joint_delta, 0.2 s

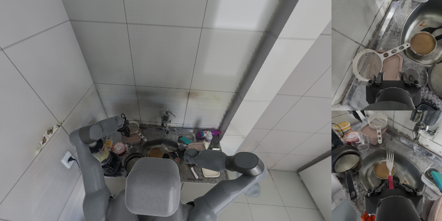R joints 74 45 -128 123 111 -12 8, 460 -103 305, 41 42 -81, 72 -69 1, 15. L joints -68 -70 142 -80 -93 11 30, 618 276 313, 32 -15 -93, -86 -45 -22, 48. Camera -97 -69 1400, 69 3 -72, 7 -100 3

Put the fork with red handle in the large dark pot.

R489508513508507512512485 L508497503514514488512499
